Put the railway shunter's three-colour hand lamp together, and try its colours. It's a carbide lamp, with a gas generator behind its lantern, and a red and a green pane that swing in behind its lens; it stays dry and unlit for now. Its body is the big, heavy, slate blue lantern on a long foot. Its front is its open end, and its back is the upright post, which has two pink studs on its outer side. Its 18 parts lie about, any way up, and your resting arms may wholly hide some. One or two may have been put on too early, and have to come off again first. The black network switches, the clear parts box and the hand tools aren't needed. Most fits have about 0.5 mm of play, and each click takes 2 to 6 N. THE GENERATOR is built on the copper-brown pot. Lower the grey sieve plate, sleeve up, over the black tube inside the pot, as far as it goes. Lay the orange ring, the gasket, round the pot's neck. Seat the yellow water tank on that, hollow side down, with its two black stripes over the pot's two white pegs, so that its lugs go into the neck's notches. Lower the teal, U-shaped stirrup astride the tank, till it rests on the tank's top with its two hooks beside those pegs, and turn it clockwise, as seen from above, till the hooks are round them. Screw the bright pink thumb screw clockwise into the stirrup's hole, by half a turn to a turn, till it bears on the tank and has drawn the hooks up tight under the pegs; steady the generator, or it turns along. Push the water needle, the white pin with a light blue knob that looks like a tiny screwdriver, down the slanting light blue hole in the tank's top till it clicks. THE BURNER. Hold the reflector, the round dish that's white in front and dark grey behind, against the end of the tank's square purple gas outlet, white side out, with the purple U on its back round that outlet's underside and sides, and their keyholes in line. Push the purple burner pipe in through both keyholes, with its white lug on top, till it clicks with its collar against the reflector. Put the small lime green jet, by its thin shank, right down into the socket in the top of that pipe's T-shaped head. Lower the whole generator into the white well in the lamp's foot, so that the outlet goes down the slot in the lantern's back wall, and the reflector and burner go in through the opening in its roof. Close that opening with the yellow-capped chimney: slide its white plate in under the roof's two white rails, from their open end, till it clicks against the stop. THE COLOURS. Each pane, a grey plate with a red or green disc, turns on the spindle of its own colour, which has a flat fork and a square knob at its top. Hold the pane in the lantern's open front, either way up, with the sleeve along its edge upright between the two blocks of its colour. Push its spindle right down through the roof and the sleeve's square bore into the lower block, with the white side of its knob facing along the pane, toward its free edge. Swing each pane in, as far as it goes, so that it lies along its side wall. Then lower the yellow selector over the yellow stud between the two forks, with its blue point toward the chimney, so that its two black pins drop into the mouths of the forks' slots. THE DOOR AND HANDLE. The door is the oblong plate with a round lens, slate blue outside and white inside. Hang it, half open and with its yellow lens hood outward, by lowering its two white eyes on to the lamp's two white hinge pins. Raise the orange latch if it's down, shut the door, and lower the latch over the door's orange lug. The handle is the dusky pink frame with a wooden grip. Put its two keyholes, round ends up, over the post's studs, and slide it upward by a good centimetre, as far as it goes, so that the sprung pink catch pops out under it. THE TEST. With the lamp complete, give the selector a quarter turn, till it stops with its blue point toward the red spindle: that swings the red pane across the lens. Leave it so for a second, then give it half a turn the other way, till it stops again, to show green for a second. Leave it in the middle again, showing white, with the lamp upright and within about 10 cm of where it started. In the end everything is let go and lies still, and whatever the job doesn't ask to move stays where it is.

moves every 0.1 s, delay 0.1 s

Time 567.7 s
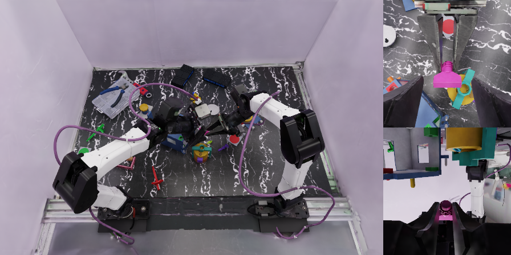C560 R504702361427561469536497407016 L509697358582549529534499406061

hold
L500500500499500500460
L500500500499500500460
L500500500499500500460
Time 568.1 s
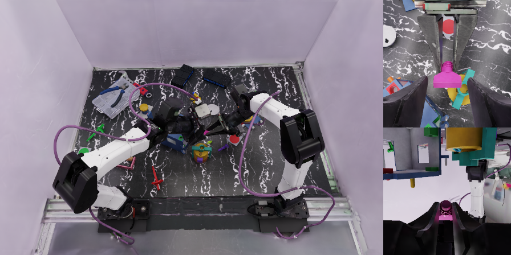C560 R504702361427561469536497407016 L509697358582549529534499406050

L500501500499500500468
L500500500500500500468
L500500500499500500468
hold
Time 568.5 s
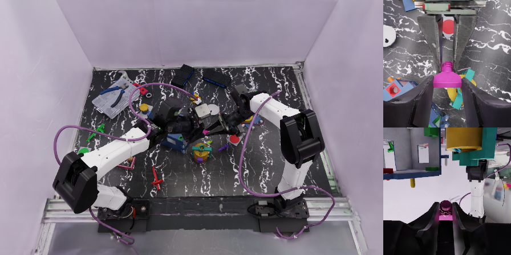C560 R504702361427561469536497407016 L509696358582549529534499406033

hold
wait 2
R500499500500500500527
R500499500500500500527
R500499500500500500525
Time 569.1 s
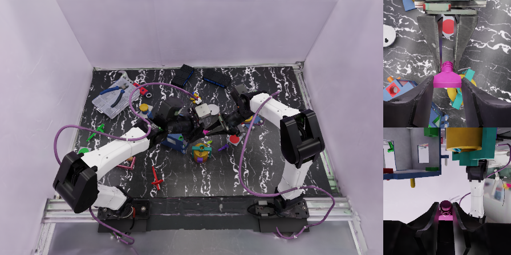C560 R504702361427561469536497407028 L509696358582549529534499406033

L500502499
L499502499
L499502499
L499502499
R507494503 L500502498
R515488506 L500502499
R522482509 L499502499
